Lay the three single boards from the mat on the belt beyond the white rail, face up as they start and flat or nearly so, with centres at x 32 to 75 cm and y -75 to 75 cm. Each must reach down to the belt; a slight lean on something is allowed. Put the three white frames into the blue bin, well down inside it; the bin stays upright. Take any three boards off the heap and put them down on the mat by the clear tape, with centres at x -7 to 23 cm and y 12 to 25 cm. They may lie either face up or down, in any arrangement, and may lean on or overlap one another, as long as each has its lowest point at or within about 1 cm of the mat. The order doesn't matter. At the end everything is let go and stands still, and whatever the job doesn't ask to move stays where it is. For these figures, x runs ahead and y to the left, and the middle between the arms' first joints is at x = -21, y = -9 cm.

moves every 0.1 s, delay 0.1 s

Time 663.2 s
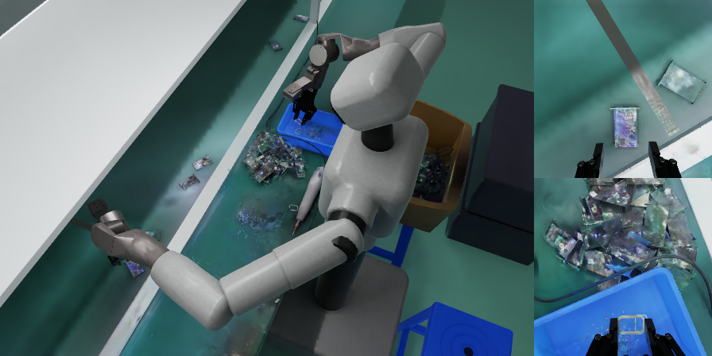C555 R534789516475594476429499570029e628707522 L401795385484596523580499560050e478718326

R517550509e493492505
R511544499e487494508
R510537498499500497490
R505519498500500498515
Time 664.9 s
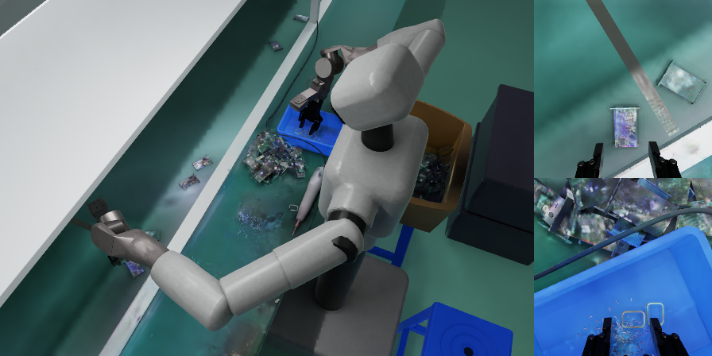C555 R540803519477594475430502571042e627706523 L401795385484596523580499560050e478718326

R476454482
R468466467502500501500
R463482452502497500500
R461492448502497500500
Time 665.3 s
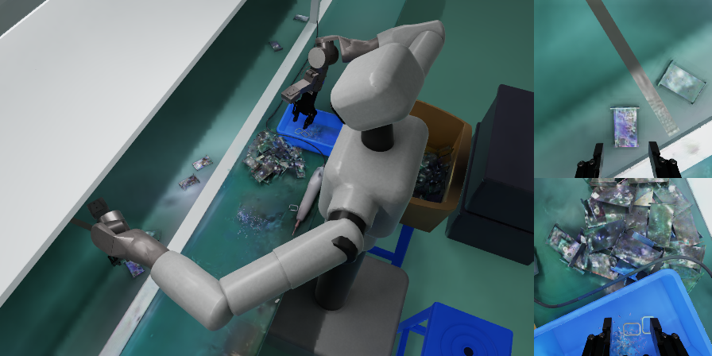C555 R531788509477595477431501572042e624706524 L401795385484596523580499560050e478718326

R463497445502497499500
R463498445502497499500
R463498444502496499500
R464499445502496499500e431520506
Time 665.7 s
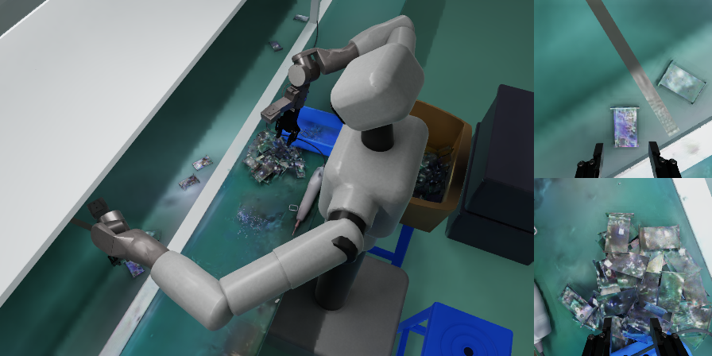C555 R516787488479596479430500572042e602709531 L401795385484596523580499560050e478718326

R472502445502486500500e434518499
R479506442501477499500
R491507455501472499500
R496506467502469501500
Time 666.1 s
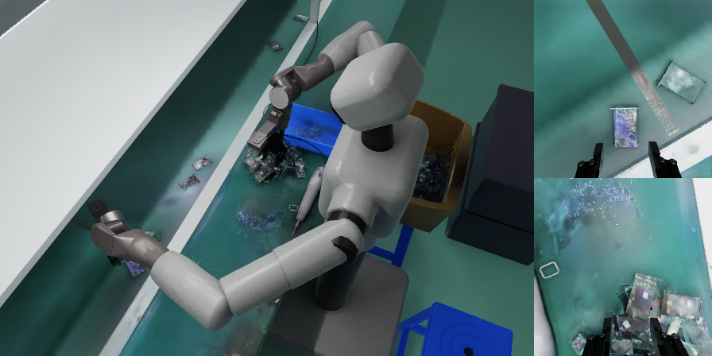C555 R506789466486596477415500553042e577713532 L401795385484596523580499560050e478718326

R503507478503469501500
R506506480502469500500
R508506485502469500500
R508507486502469501500
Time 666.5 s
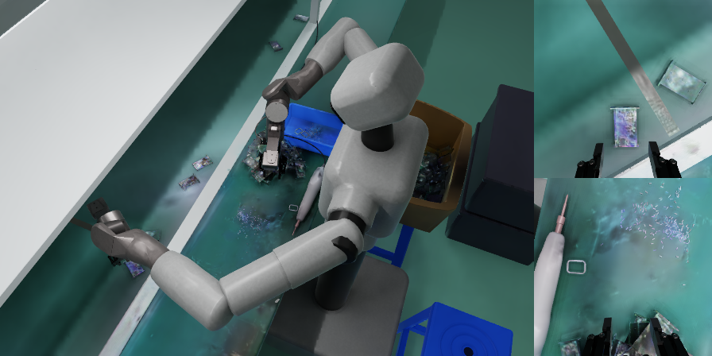C555 R508792455497597475400499509042e564708529 L401795385484596523580499560050e478718326

R509507487502469501500
R511507488502469500500
R511507489502470500500
R511507490501470501500
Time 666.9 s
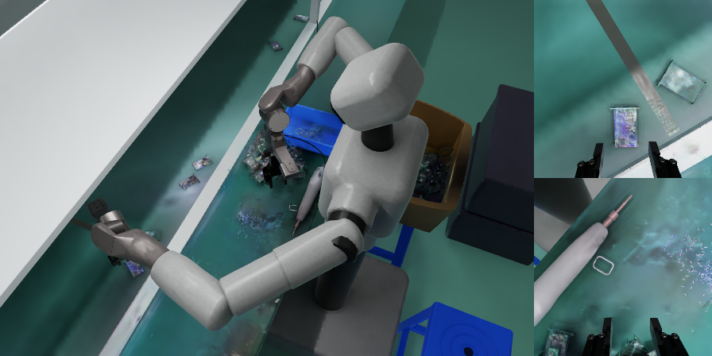C555 R513795449508597478407499463042e556705525 L401795385484596523580499560050e478718326

R512507490501469501500
R512508490502469501500
R511507489502469501500
R512507489502469500500e474487479
